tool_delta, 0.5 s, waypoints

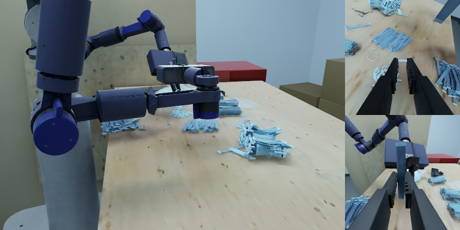R 7 184 948, -26 11 96, 96 3 26, 9. L 12 258 1017, 24 69 -68, -87 -16 -47, 12. Camera 365, 0 33 94, 100 0 0

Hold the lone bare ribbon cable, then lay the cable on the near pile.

R524500505503527498494 L511514497493537518496
